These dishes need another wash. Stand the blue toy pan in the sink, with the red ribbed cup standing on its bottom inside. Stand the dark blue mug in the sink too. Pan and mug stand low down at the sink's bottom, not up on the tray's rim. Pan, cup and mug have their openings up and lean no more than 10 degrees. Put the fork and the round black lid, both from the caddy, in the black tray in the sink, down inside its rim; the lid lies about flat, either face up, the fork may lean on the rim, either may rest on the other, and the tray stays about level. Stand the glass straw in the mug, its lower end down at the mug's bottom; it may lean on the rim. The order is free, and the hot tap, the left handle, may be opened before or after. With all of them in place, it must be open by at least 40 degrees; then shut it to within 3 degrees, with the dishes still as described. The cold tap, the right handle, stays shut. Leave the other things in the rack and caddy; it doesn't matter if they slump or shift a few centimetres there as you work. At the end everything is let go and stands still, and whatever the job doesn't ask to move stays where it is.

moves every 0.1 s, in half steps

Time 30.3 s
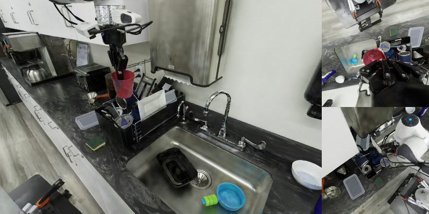C531 R461552388498600501445499583005e394478288

R493486470494500497495
R493500482
R492504486
R490504486
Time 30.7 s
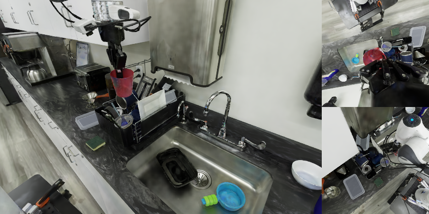C531 R461551386500600499445500584005e393478287

R492504488
R493504493
R495502495
R494500497
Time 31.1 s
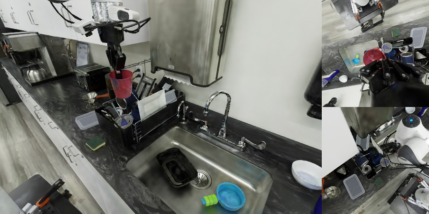C531 R460551385499600498445501584005e393478287

R496498497
R496498497
R496498497
hold
